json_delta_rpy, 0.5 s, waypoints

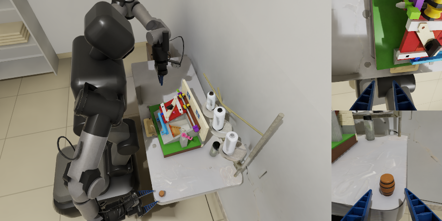R 109 -430 40, 95 20 -24, 20 -98 0, 49. L 278 151 228, -2 -24 -97, 6 -97 24, 25. Camera 115 -677 1085, 14 58 -80, 97 -23 0

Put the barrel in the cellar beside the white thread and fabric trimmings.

{"right": {"position": {"x": 11.4, "y": 4.9, "z": -11.5}, "rotation": {"roll": -0.1, "pitch": -0.3, "yaw": 0.4}, "grip": 0.49}, "left": {"position": {"x": 0.0, "y": 0.2, "z": 0.0}, "rotation": {"roll": 0.1, "pitch": 0.0, "yaw": 0.0}}}
